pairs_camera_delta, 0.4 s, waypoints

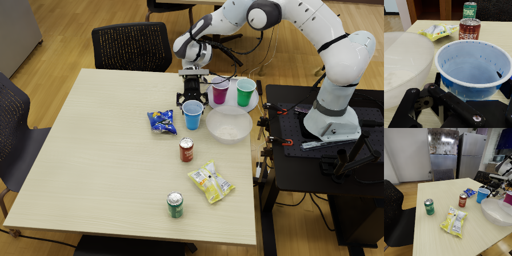R 4 -62 1389, 4 92 -39, -100 3 -3, 81. Camera 1077, 0 -66 -75

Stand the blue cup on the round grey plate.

position x=+13 y=-86 z=-71 rotation rx=-0.8 ry=+3.4 rz=+4.0 grip=+1
